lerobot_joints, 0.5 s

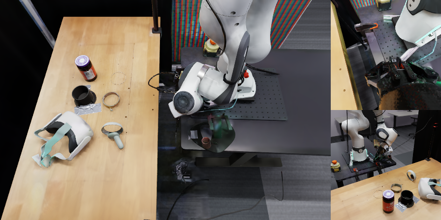R joints 15 0 34 -169 -14 137 -8, 126 109 43, -23 -50 -84, -93 36 4, 24. Camera 237 600 904, 3 -45 -89, -100 -6 -1
{"j1.pos": 15.3, "j2.pos": -0.1, "j3.pos": 34.0, "j4.pos": -169.4, "j5.pos": -13.8, "j6.pos": 136.5, "j7.pos": -8.4, "grip.pos": 27}

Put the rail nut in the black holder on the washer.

{"j1.pos": 12.0, "j2.pos": -9.9, "j3.pos": 30.6, "j4.pos": -162.1, "j5.pos": -12.6, "j6.pos": 125.2, "j7.pos": -19.5, "grip.pos": 0}
